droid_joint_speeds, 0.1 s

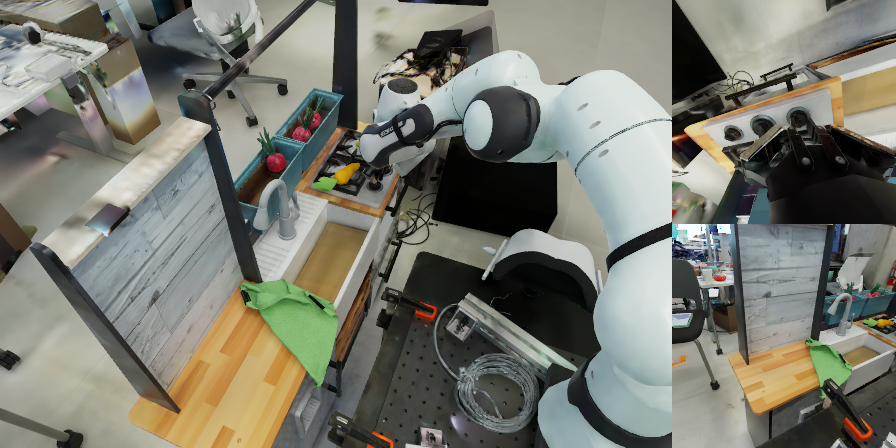R joints -52 77 9 -62 -12 150 -25, 550 -545 49, 15 -11 -98, 25 96 -7, 22. Camera 245 361 914, 29 -60 -74, -90 -43 0

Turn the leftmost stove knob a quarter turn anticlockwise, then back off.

[0.00, -0.01, 0.00, -0.01, 0.00, 0.00, 0.00, 0.73]
